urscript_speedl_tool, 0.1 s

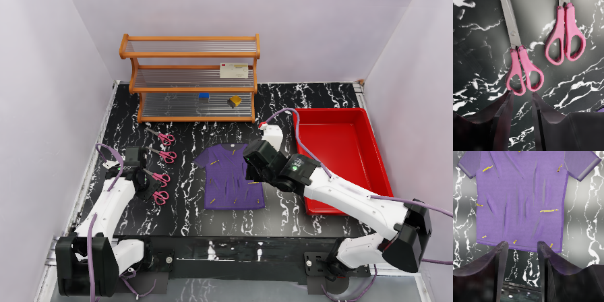R 82 757 384, -19 72 67, 98 19 6, 33. L -261 884 361, -14 94 31, 61 -17 77, 21. Camera 947, -1 86 51, 100 1 0

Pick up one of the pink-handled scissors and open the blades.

speedl(in_tool([-0.011, -0.018, 0.016, 0.01, -0.06, 0.04]), a=5) # right
rq_move(161) # right
speedl(in_tool([-0.004, -0.005, 0.025, 0.00, 0.00, 0.00]), a=5) # left
rq_move(195) # left
